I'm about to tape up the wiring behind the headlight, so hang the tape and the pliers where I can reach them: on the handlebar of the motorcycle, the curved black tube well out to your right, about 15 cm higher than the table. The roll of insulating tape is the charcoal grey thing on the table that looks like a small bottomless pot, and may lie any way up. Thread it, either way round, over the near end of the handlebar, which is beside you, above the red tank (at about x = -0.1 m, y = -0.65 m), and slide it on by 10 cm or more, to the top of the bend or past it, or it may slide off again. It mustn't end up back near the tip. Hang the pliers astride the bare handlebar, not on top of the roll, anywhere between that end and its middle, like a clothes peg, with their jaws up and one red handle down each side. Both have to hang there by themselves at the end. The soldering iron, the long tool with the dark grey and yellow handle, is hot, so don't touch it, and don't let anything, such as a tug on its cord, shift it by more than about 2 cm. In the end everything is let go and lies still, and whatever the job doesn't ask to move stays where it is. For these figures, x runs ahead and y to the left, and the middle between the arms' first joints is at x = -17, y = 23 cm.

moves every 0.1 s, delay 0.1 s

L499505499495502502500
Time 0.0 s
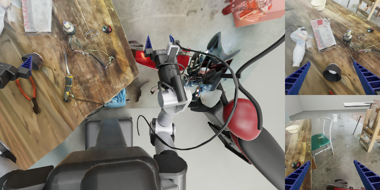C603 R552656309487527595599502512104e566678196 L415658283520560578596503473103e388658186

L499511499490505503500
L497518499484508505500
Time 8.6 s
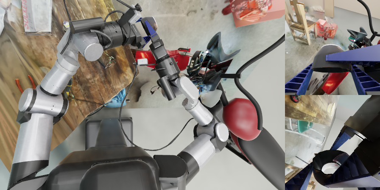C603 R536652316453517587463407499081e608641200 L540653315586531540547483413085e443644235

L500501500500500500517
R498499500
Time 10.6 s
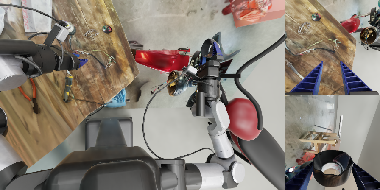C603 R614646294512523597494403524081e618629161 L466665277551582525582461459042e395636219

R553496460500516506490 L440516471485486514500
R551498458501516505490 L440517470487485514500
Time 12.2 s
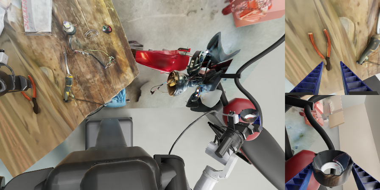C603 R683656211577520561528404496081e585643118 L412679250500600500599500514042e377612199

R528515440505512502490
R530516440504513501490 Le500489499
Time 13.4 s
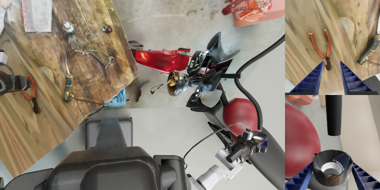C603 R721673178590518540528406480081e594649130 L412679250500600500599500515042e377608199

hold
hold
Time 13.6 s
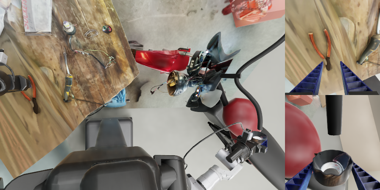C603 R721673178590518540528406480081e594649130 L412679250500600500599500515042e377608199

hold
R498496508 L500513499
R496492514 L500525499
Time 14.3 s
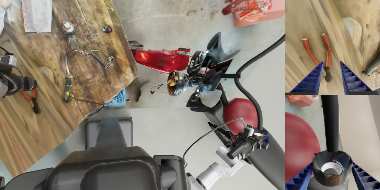C603 R718669186590519540529406480081e594650131 L412696250500600500599500514042e377614200

R493492519 L500523499
R493492519 L500520498
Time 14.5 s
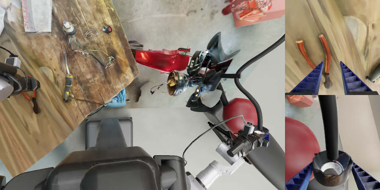C603 R717668189590519540529406480081e594651131 L412700250500600500599500514042e377616200

R493492519 L500511499499500500460
R493492520 L500504499499500500460
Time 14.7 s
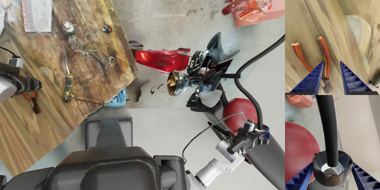C603 R716667193590519540529406480081e594652133 L412703250500600500599500514034e377618200

R493493520 L500500500500500500473
R493493520 L500500499500500500486
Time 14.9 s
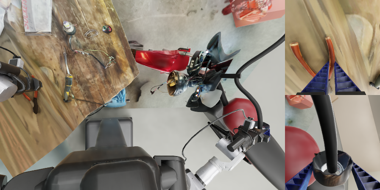C603 R714665198590518540528406480081e595653134 L412704250500600499599500514014e378618200

R491492523499499499490 L500500499500500500486
R489491527498498499490 L500500500500500500486
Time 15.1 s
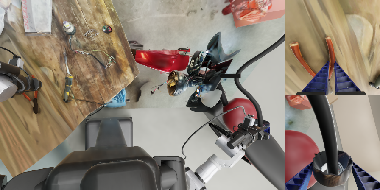C603 R713664201590519540528406480081e595654136 L412704250500600500599500515014e378618200

R487490531497496499490
R486490532497495498490
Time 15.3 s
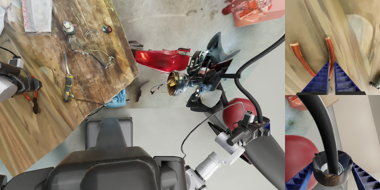C603 R710662208589519542528406483081e596654137 L412704250500600500599500514014e378618200

R486491532495497497490
R486493532492500497490
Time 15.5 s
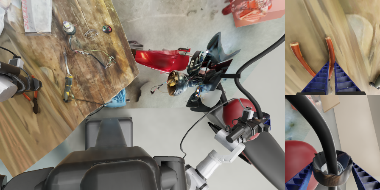C603 R707661214588519543527405487081e597655140 L412704250500600499599500514014e378618200

R486497534490500495490
R486502535489500494490
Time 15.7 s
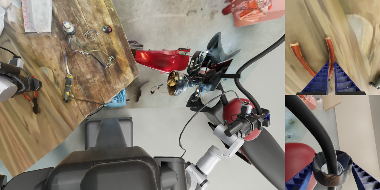C603 R705659221589519541523403494081e599656144 L412704250500600499599500514014e378618200

R488506528489498496490
R489505523490496496490
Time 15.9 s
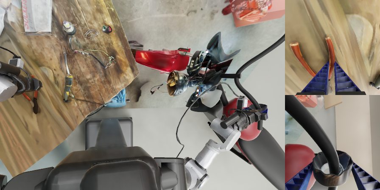C603 R703661225590519540520402500081e599657147 L412704250500600499599500514014e378618200

R495505510494498498490
R498503504
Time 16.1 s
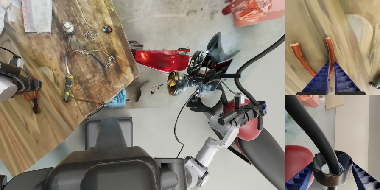C603 R701661229589518541517402508082e600657148 L412704250500600499599500514014e378618200

R499503500
R499503499
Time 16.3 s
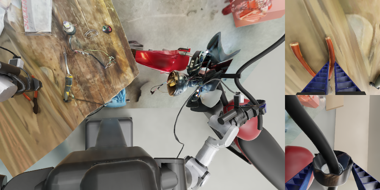C603 R701661229589519541517402508081e601657148 L412704250500600499599500514014e378618200

R499503499
R500503499
R500503499
R500502499
R500502499
R500502499500500500522
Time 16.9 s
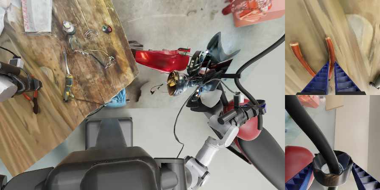C603 R701661230589519542517402508081e600657148 L412704250500600499599500514014e378618200

R500502499500500500522
R500501499500500500517
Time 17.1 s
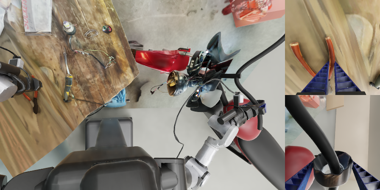C603 R700662229589519541518402508093e600657148 L412704250500600499599500514014e378618200

R501497500
R500497501
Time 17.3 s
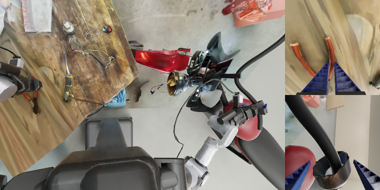C603 R700662229589520541518402508102e600657148 L412704250500600499599500514014e378618200

R500498501
hold
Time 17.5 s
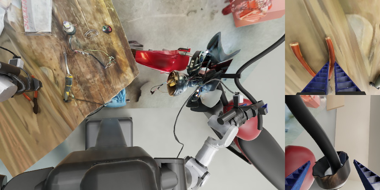C603 R700662229589519541518402508102e600657148 L412704250500600499599500514014e378618200

R490497496 L500488500500498500490
R479495491 L500477500500495500490
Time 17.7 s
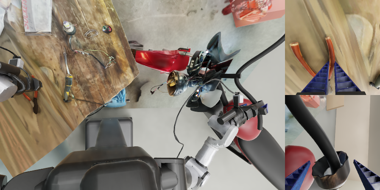C603 R699661229589519542518402508102e599657147 L412703249501600498599500516014e377617200

R465492486 L502459503500492500490
R455489484501499501500 L506448504500489499490
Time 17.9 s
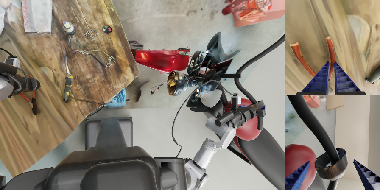C603 R692660226589519541518402507102e596658143 L412696249501600497597500523014e377614200

R450487507506494508494 L524451515500483497490
R450485530511490514494 L541459521498477495490
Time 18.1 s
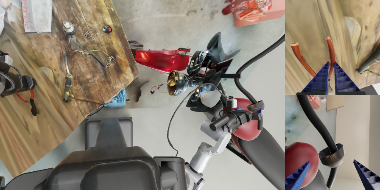C603 R682659225586523545524403504101e594658139 L416685251502600497594499535014e379612203

R452481544514488515490 L555471526498476493490
R455483546514489517493 L557480529498476494490
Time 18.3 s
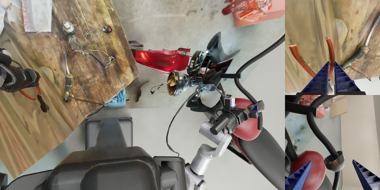C603 R672656234579528554535406497095e596657140 L427679257508600496585495553014e383614210

R456483548515488517490 L560485527497476493490
R457482548515488517492 L559486526498477493490
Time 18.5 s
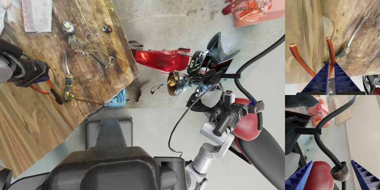C603 R662653244570532564548413491089e599656144 L440676262514599496573493568014e389617217

R456485546514488518489 L558486526498478492490e527497526
R455483547514488517493 L559486527499479490490e527495523
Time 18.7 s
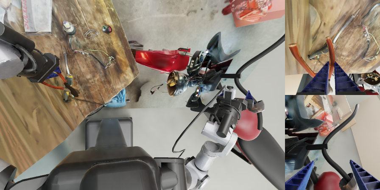C603 R655651252562534571558419488083e600656147 L449674266518598497563491577014e393617222

R454485545514488519490 L558485528500480490490
R452486544513487521493 L560486527500481489490
